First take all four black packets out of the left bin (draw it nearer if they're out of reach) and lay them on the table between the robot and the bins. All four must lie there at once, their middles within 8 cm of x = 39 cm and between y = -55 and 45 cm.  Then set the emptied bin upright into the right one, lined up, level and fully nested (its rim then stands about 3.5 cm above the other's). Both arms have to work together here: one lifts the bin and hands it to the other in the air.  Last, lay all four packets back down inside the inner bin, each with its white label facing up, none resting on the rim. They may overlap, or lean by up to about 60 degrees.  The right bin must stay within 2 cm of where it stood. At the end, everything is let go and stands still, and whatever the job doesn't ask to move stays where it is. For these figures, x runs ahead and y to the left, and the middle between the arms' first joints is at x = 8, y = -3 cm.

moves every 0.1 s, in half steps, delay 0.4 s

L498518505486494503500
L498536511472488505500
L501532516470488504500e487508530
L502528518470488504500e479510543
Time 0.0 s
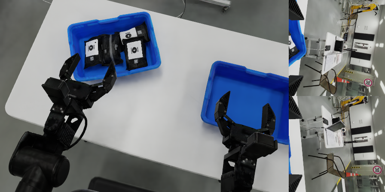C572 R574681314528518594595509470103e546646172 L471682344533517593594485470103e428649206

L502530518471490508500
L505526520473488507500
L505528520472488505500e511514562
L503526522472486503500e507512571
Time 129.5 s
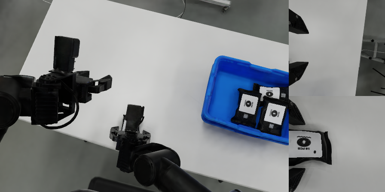C572 R490750299497591541599509486085e549648226 L471688327527581552595485474058e403644237

R505504496498500501460
R505504496499500498460
R505504496499500498460
R503504497
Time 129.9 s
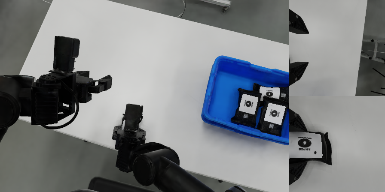C572 R490749300497591542599509487058e549648227 L471688327527581552595485474058e403644237

R503504497
R503502497
hold
hold
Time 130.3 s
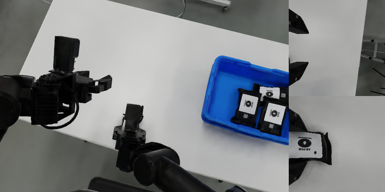C572 R490749300498591542599509487058e551648227 L471688327527581552595485474058e403644237

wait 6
R502456493
R502408489
R501378502
R506374511504500505490
R535386522503502503490
R551392533505504502490
R538432529507504502490
R506468519
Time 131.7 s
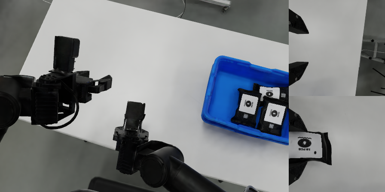C572 R493734297500592540599506487058e560647225 L471688327527581552595485474058e403644237

R492490507
R492490507
R492490507
R493492504
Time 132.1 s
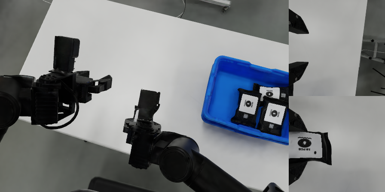C572 R501719300500591541599506485058e569645225 L471688327527581552595485474058e403644237

R495494504
R497496503
hold
hold
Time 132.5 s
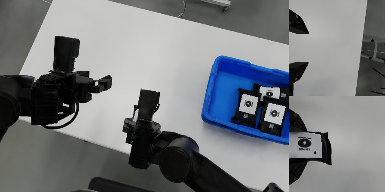C572 R501718300500591541599507485058e569645225 L471688327527581552595485474058e403644237

hold
R522488509
R546476518499502498490
R569474529
R570480531501504496490
R572490532
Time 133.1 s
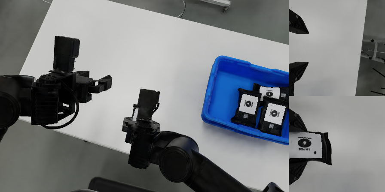C572 R501718300499591541599508485058e570645225 L471688327527581552595485474058e403644237

R570494531499504498490
R574496532
R574500532501504496490
R574500532500504494490
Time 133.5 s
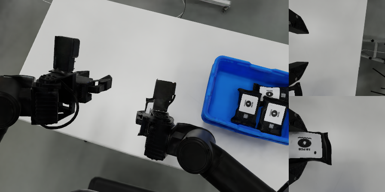C572 R512714305501591541598507484058e576642226 L471688327527581552595485474058e403644237

R571502529
R574500532499504498490
R576500531499506496490
R574500532501506496490e516488503
